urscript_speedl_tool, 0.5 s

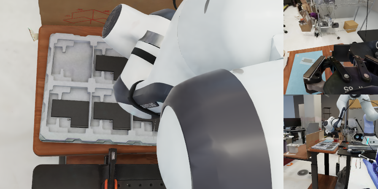R 327 726 332, 85 50 -14, -15 -3 -99, 43. Camera 851, 15 91 40, 99 -16 0

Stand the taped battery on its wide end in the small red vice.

speedl(in_tool([-0.021, 0.001, 0.011, 0.01, -0.01, -0.01]), a=5)
rq_move(245)
